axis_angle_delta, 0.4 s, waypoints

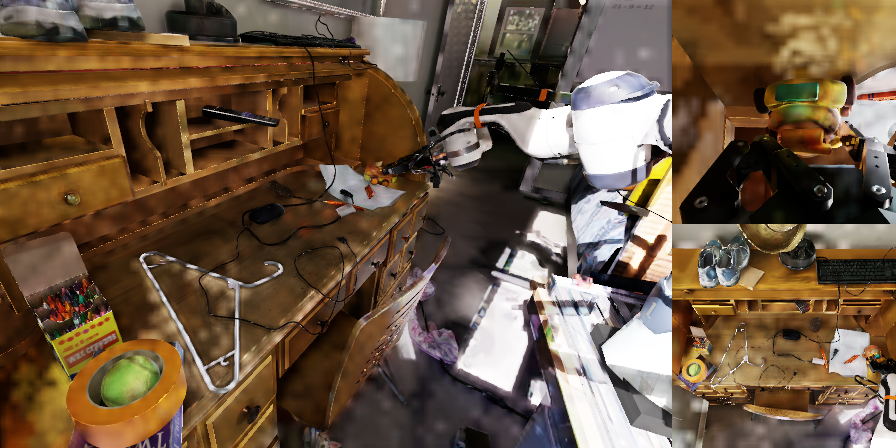R 541 -686 53, 88 -4 -48, 5 100 0, 61. Camera 369 458 445, 25 -84 -48, -94 -32 7

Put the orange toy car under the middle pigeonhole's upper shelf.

position: -0.2 1.2 4.2; rotation: 0.16 0.97 0.20 3.6; gripper: 2.1
